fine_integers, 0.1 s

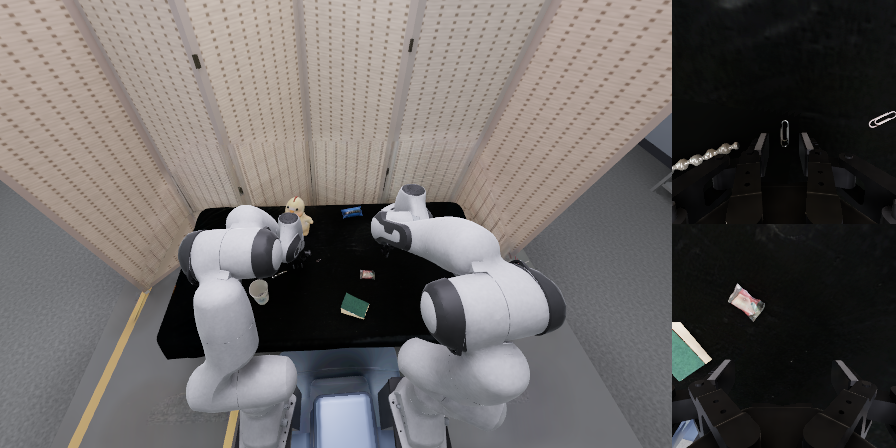R 479 -212 210, 0 0 -100, 53 -85 0, 85. L 520 193 29, 0 0 -100, 20 -98 0, 28. Camera -120 33 1109, 63 -1 -78, -1 -100 1
47935,-21250,20957,-30176,-8735,20,8490,51962,19273,2907,-31255,-3127,75,2815

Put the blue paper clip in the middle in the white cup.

47919,-21254,20958,-30172,-8730,16,8479,52704,19230,1303,-31259,-2998,48,2811
